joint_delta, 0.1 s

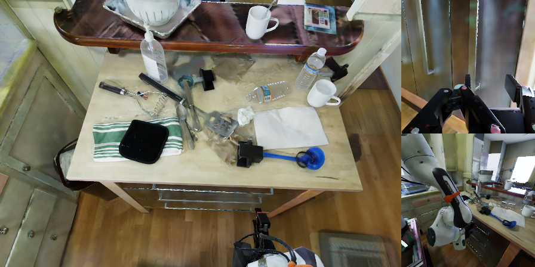R joints -26 17 -21 -142 115 132 -64, 441 -309 -39, 81 5 -58, 58 4 82, 53. Camera 309 -111 802, 46 3 -89, 9 -100 1

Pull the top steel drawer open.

R489629510618526471511501
